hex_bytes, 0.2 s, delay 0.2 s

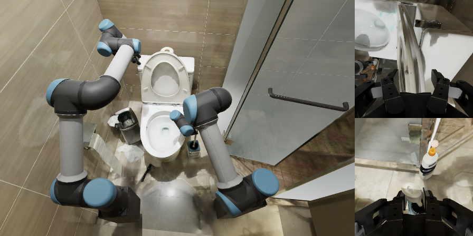R 146 1253 704, 56 83 5, 9 1 -100, 25. L -252 821 1000, 47 88 10, -10 -6 99, 56. Camera 1641, 0 84 55, 100 0 0

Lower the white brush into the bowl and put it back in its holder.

8C98036DD800800800FEB800800800800800800584
